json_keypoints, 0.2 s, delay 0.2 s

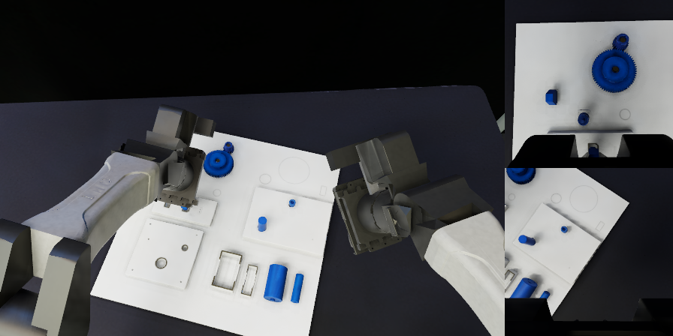R 244 -187 137, 40 10 -91, 26 -97 0, 28. L 382 100 43, 40 -14 -91, -34 -94 0, 9. Camera 2 10 820, 49 -5 -87, -9 -100 0
{"right": {"points": [195.8, -199.1, 246.2, 237.5, -163.6, 136.8, 249.8, -209.8, 136.9]}, "left": {"points": [333.7, 117.1, 151.7, 376.6, 86.3, 42.9, 386.5, 113.8, 43.0]}}

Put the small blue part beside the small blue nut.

{"right": {"points": [195.8, -199.1, 246.2, 237.6, -163.8, 136.7, 249.7, -209.6, 136.9]}, "left": {"points": [332.9, 117.8, 150.2, 379.7, 89.9, 42.8, 386.4, 108.7, 42.7]}}
